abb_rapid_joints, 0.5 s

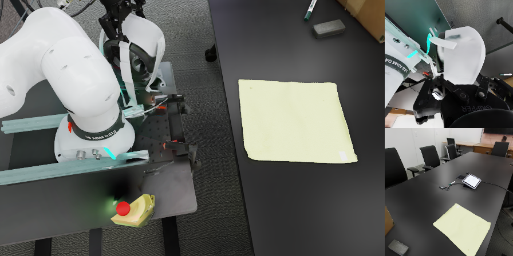R joints 28 -78 70 -171 47 106 75, 110 226 304, 32 -21 -92, 53 85 -1, 82. Camera 178 -414 955, 6 45 -89, 99 -13 1
MoveAbsJ [27.7,-78.3,70.4,-170.5,46.7,106.4,74.5], vmax, fine, tool0;
g_MoveTo 82.2;

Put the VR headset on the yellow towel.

MoveAbsJ [27.9,-78.5,70.3,-170.6,46.8,106.3,75.0], vmax, fine, tool0;
g_MoveTo 34.6;
